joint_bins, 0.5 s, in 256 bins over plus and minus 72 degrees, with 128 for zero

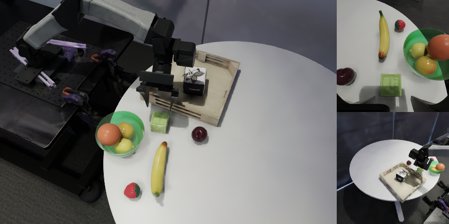R joints 10 144 123 -66 42 84, 498 3 84, 16 -66 -74, -97 -24 1, 74. Camera 708 -401 770, -21 48 -85, 92 40 0

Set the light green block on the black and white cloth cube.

128 127 126 129 128 128 255
